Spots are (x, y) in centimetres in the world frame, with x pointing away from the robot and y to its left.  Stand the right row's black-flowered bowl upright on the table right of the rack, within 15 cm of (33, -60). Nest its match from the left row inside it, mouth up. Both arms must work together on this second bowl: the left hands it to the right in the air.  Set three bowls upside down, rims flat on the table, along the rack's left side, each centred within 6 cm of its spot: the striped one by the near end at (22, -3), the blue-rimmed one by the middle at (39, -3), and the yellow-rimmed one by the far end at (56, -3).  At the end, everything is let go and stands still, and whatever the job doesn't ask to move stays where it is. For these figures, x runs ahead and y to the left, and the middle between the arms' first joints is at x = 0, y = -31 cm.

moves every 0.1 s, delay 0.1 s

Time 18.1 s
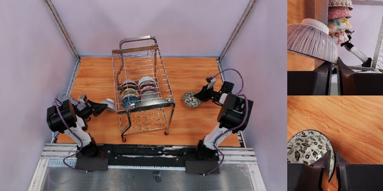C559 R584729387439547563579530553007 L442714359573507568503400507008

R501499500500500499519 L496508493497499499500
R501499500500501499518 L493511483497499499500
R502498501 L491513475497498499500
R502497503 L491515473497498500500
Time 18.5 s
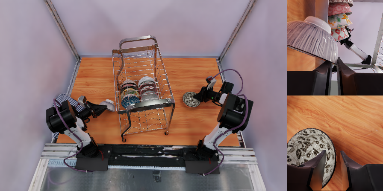C559 R583729386439548563579532553025 L441715356574506567503400507008

R503496504 L492516474497498500500
R506483507 L495517476496500500500
R509470508 L494518477494500501509
R511455510502500498508 L494517477493500502500
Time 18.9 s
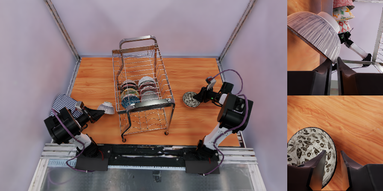C559 R583730385438548562578533552025 L438717350572505569501400506010

R513439513504500497508 L495517475491500503500
R512440512505500497508 L496514475492500505500
R508449506504500498500 L498511475492502508509
R504468501 L499506476492505512524
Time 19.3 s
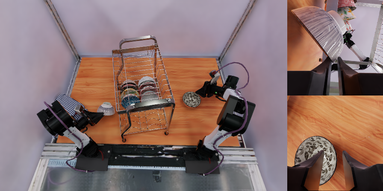C559 R586717388439548563579532553034 L436721347569504572496401510012

R502480500 L500500477491507514524
R503484501 L503498477489508514537
R504483504504500498500 L504502478487507513521
R505482506505500497500 L500510483486506514531
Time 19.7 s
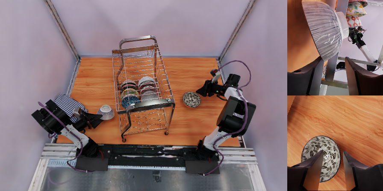C559 R585715387438549561578535551035 L435722342570519569510402517048

R505481507506500497500 L498516485483505512518
R505482507506500497500 L497517489482504510527
R504487505505500498500 L495516492483503511515
R502494502 L489509491488502509511
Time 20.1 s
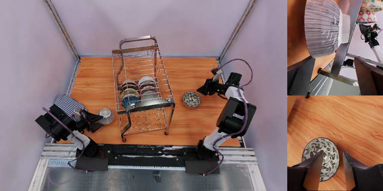C559 R586711388439548563579531552035 L435725338570535562521407528081

L485502487492501507500
L485495483495501504500
L485489482497501503500
L491479487499503503500
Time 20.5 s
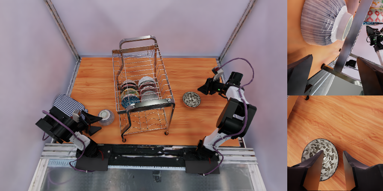C559 R587710388440548564580530553035 L433726334567543561525410536086

L497470491498504503500
L504464501497502503500
L509461509496500504500
L514465514494497502496
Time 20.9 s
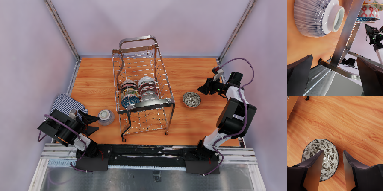C559 R587710388439548564579530553035 L432719332566545560528411536086

L515468519493494499500
L513472523493490497495
L510476527495488497500
L509478529496487497495
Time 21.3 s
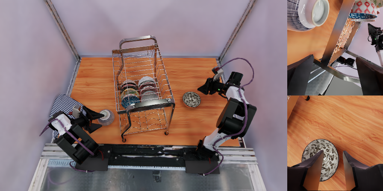C559 R587710389439547564579530553035 L439712334565551556532415541082

R499502500 L510480530497487497495
R499502500 L512483529497487496495
R499502499 L513486529496486497495
R499502499 L515488532496484498495
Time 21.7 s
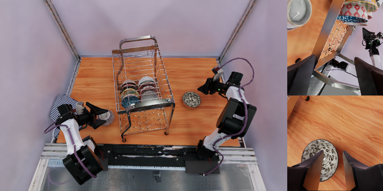C559 R587710389439547564579530553035 L446707339563552558527415546076

R499502499 L516487536497483499495
R499502499 L521486541498480499495
R499502499 L523484547499476499495
R499502499 L529483553500472498495
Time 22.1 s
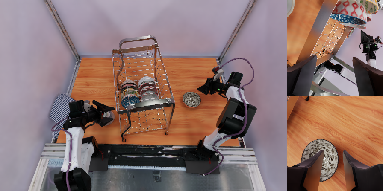C559 R587710389439547564579530553035 L456706342560556557525419553069

R500502499 L531481559503468497500
R500502499 L532480563505464496500
R500502499 L532478565507462495500
R499502499 L527473563510462494500
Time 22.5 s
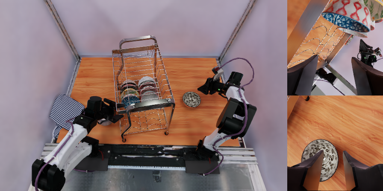C559 R587710389439547564579530553035 L470709348551564557521426564065

R499502499 L524464561514465492500
R499502499 L517455556517469490500
R500502499 L514450549518475488500
L509453540516481489500
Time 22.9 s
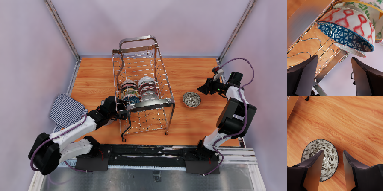C559 R587710389439547564579530553035 L478714357535568565510428569065

L506457532514486490500
L505459526513489491500
L506461523513492491500
L507462521513493492500
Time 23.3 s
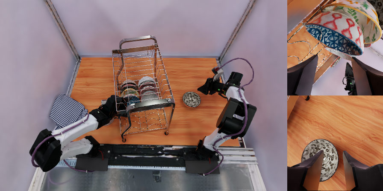C559 R587710389439547564579530553035 L478712360530565570503426568065

L507462521513494492500
L506466519511495493500
L504475514508496494500
L502487508505498497500
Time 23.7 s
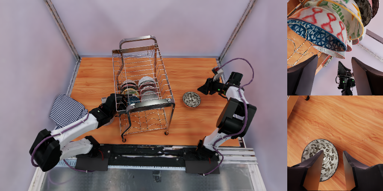C559 R587710389439547564579530553035 L479705364530558576497421561065

L501496503
hold
L500502498
L500504498
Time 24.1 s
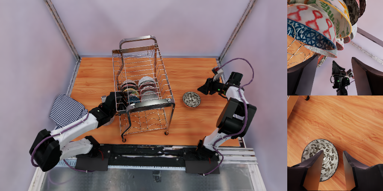C559 R587710389439547564579530553035 L479702366530554579493419558065

L500504498
L500504497
L500504497
L500504498
L500504498
L500504498
L500503498
L500504498
L500503498
L500503498
L500503498
L500503498
L500506506498501500471
L501510515497502499471
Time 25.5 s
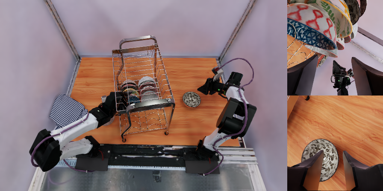C559 R587710389439547564579530553035 L480702366530554578494419558061

L500513521498501499479
L499509525
L503496519504501496500
L504490513505501496500
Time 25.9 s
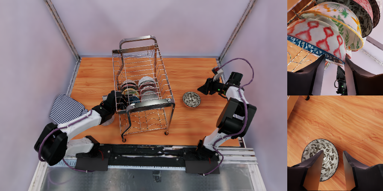C559 R587710389439548564579530553035 L479710370529560574497423564037

L503487509505500496500
L502488507504500497500
L501489507504499497500
L500489507504499498500
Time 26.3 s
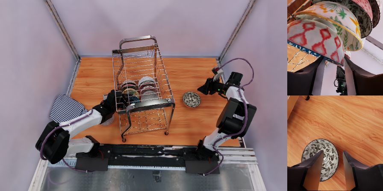C559 R587710389439548564579530553035 L480709371531559574497422563037

L500490507503499498463
L500492505503499498463
L500494504502499499477
L501501499499500500493
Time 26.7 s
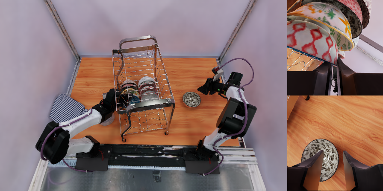C559 R587710389439548564579530553035 L479707373531556577494420560008

L501501499499500500493
L501500499499500500493
L501497498504500500493
L501494498509500501493
L500489496515499502493
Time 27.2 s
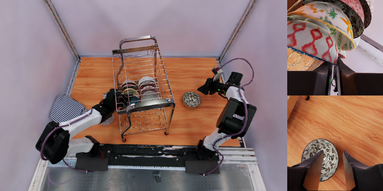C559 R587710389439548564579530553035 L480707372532556577495420560008

L500484495521499502493
L500481495526499503492
L500477496529499503493
L499474498531499502492
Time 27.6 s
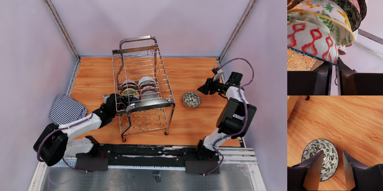C559 R587710389439548564579530553035 L480706370530545584499412548008

L499471498532499502492
L499468498531499501493
L498465500530498500493
L497460502524497498493
